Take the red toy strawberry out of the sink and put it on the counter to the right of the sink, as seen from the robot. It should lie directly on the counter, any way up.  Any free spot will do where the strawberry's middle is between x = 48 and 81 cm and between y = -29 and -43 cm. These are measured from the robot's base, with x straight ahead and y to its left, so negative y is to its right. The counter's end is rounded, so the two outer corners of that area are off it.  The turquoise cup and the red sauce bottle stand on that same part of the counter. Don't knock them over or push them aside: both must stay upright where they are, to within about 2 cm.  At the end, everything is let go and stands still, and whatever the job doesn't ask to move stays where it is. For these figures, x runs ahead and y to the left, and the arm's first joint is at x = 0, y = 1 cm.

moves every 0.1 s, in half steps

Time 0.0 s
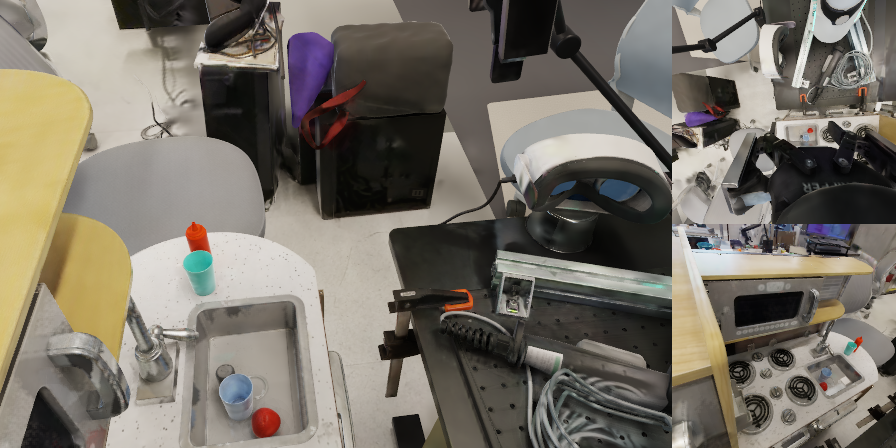C544 R532553358515597520502520402087e640468334

R485530495501512502500
R470560490502522506500
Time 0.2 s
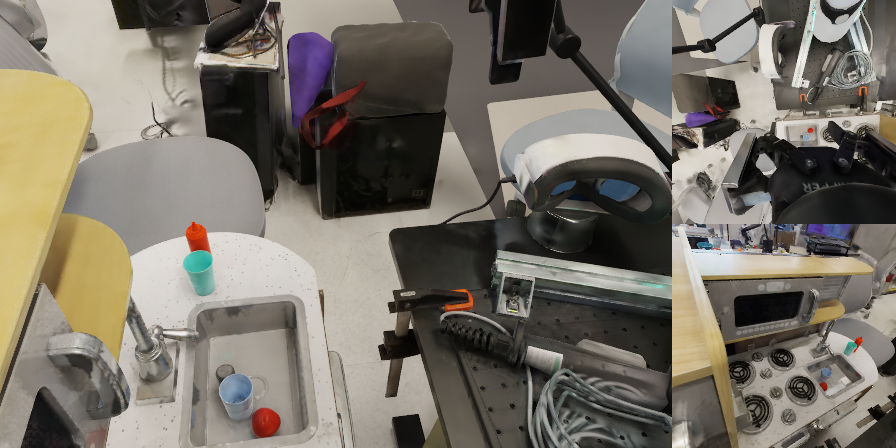C544 R531553358515597520502520402087e640468334

R449604484503538507500
R436634478504548509500
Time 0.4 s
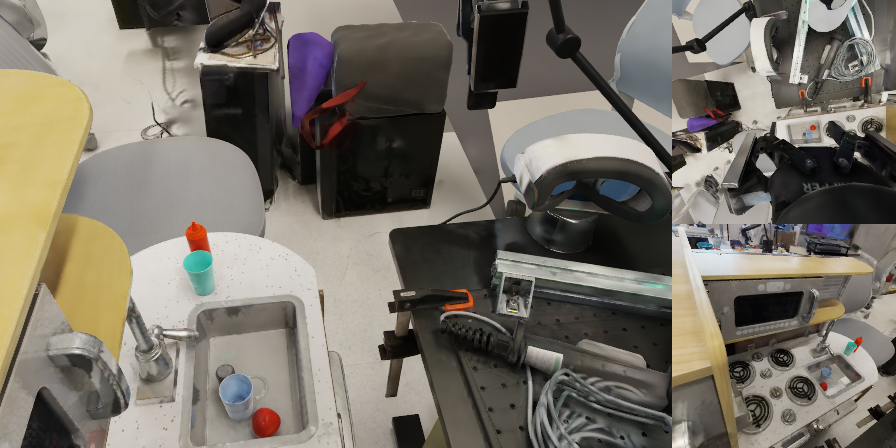C544 R528561356513597520492521403087e635466334

R429652476504556509500
R424660476504558509500
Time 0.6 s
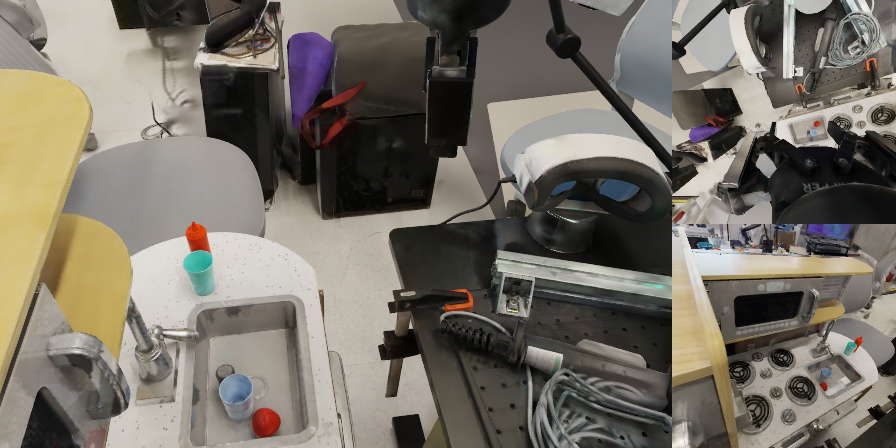C544 R523572355513597520478522405087e626464334

R422656477504558509492
R423650478504558509492
